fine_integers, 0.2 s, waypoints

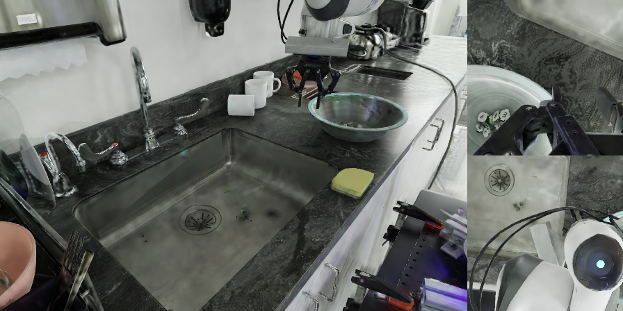R 469 -142 269, 2 2 -100, 97 25 2, 40. Camera 193 590 572, 50 -69 -52, -82 -57 -3
46917,-14151,26863,-19209,-24833,-434,4005

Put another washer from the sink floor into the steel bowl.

48080,-10147,25161,-19543,-24599,-7,4034
